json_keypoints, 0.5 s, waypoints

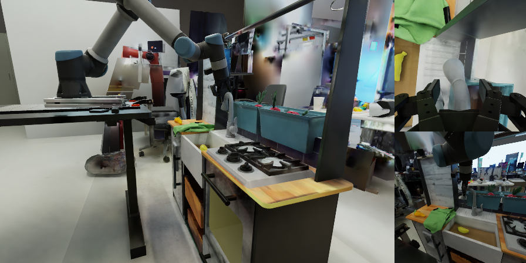R 732 -210 188, 31 17 -94, 93 15 34, 54. Camera 269 -1197 262, 29 93 -23, 95 -30 0
{"arm": {"points": [694.7, -230.4, 299.8, 697.9, -216.0, 175.1, 766.6, -205.0, 200.0]}}

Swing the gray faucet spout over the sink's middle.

{"arm": {"points": [666.5, -218.5, 299.5, 665.4, -209.0, 174.2, 735.4, -197.8, 196.5]}}
